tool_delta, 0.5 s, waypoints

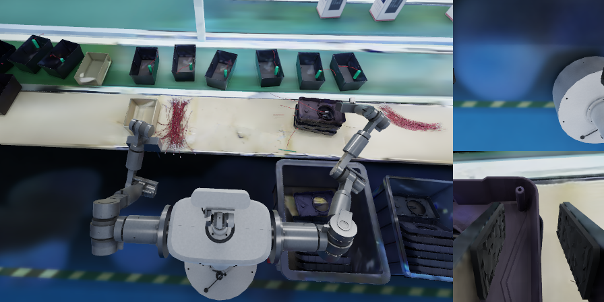R 701 1161 910, 7 71 70, 100 0 -10, 33. L -417 1300 648, 0 100 0, 100 0 -5, 94. Camera 1324, 1 89 46, 100 -1 0

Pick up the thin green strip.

R517500483499500499499 L500500500500500500500
